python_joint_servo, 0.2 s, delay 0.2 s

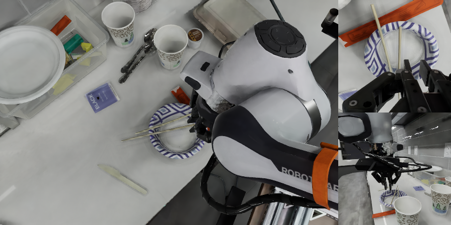R joints 11 -29 -51 -152 -11 138 -66, 355 -222 108, 20 16 -97, -60 80 1, 21. Camera 319 -20 768, 15 -29 -95, -90 -44 0
arm.servo_j([0.193, -0.500, -0.891, -2.656, -0.188, 2.402, -1.157])
arm.gripper.move(0.021)

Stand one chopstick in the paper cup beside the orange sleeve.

arm.servo_j([0.263, -0.444, -0.982, -2.613, -0.145, 2.429, -1.257])
arm.gripper.move(0.020)
